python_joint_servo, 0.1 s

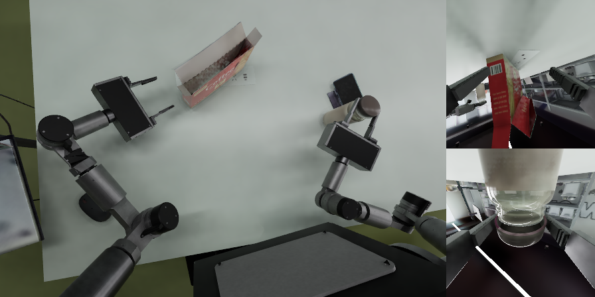R joints 98 -66 -145 -117 -75 100 -101, 405 -436 173, 76 -65 5, 65 76 0, 67. L joints -111 -116 67 -96 -27 94 -89, 595 157 65, 40 -76 -51, 92 32 23, 92. Torso joints 577. Base. Camera 342 104 723, 6 -15 -99, -22 -97 13
right.servo_j([1.706, -1.160, -2.535, -2.038, -1.309, 1.740, -1.769])
right.gripper.move(0.067)
left.servo_j([-1.934, -2.031, 1.178, -1.672, -0.467, 1.644, -1.551])
left.gripper.move(0.092)
torso.move(0.577)
base.move(0.000, 0.000, 0.000)

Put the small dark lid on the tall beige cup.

right.servo_j([1.718, -1.160, -2.610, -1.874, -1.432, 1.758, -1.628])
right.gripper.move(0.055)
